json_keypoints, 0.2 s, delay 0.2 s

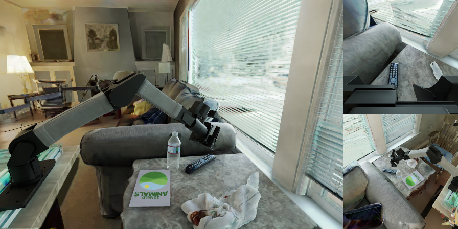R 628 179 132, 69 37 -62, 47 -88 0, 74. Camera 281 -484 504, 25 93 -28, 97 -26 0
{"arm": {"points": [545.5, 134.3, 206.5, 606.0, 220.3, 132.0, 650.4, 137.4, 131.7]}}

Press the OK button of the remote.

{"done": true}
